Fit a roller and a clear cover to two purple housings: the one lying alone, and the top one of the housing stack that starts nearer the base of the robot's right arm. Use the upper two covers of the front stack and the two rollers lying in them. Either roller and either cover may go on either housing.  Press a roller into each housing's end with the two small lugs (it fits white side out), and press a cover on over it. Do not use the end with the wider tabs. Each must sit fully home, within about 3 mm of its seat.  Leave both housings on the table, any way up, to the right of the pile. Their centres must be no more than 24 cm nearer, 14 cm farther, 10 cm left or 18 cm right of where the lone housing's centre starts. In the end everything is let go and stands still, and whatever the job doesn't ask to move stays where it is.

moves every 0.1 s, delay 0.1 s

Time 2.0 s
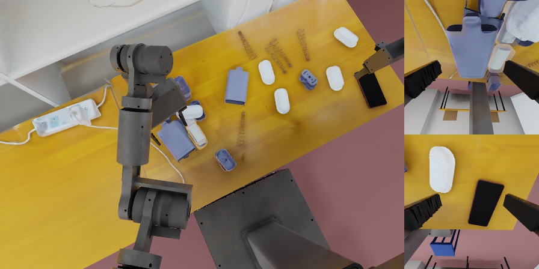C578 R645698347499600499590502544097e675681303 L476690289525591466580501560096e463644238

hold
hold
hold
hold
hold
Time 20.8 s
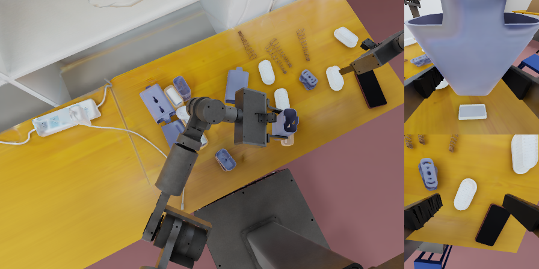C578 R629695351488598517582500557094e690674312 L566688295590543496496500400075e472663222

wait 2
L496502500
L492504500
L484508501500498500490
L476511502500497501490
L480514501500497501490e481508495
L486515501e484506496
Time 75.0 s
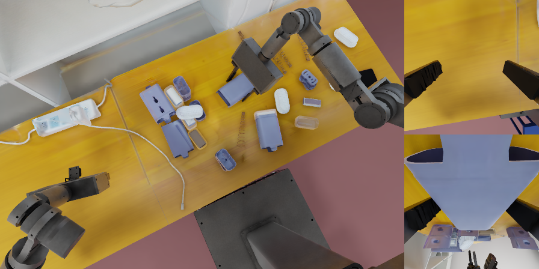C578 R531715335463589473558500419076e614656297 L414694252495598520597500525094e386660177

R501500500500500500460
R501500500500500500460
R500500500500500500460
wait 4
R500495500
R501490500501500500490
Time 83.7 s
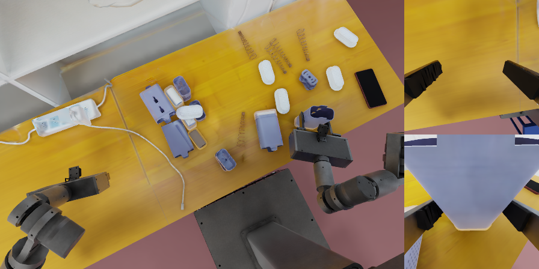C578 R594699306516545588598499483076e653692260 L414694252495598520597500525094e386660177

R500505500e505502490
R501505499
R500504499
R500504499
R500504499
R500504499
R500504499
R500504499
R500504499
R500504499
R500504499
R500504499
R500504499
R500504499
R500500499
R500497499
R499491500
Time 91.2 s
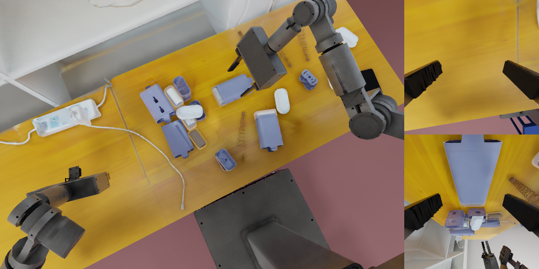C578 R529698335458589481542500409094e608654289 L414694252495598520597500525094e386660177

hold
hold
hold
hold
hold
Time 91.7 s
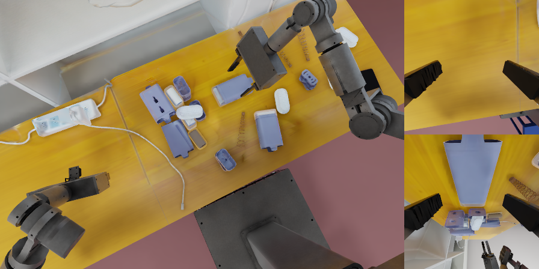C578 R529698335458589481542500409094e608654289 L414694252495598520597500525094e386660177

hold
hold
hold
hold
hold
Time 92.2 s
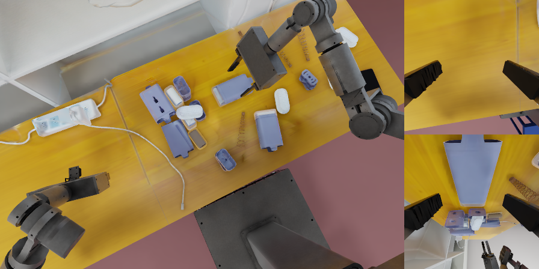C578 R529698335458589481542500409094e608654289 L414694252495598520597500525094e386660177

done
